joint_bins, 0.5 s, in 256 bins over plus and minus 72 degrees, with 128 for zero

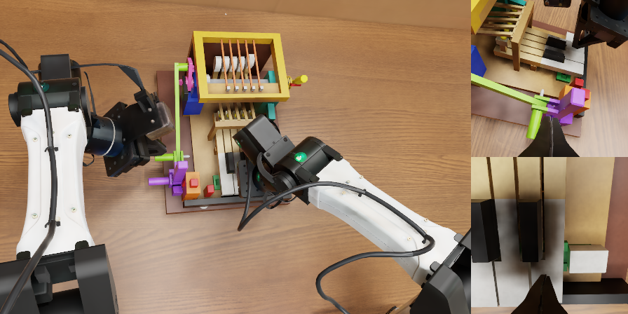R joints 38 111 81 -54 4 35, 316 -23 78, 15 2 -99, 5 -100 -1, 0. L joints 8 109 87 -73 51 82, 351 167 174, 4 -78 -63, -96 -21 20, 0. Camera 140 206 860, 27 -23 -93, -6 -97 23

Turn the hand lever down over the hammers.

128 130 126 131 128 129 0 128 128 128 128 128 128 0
